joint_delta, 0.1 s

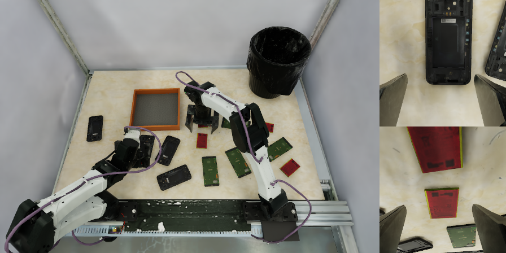R joints 34 132 110 -64 4 40, 352 -54 39, 6 -2 -100, -12 -99 1, 86. L joints -33 52 18 -14 -20 -18, 222 222 55, 72 -6 -69, -10 -99 -3, 86. Camera -154 -39 966, 49 4 -87, 1 -100 -4

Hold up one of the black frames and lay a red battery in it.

R503503522468492494500 L498496502498504493500
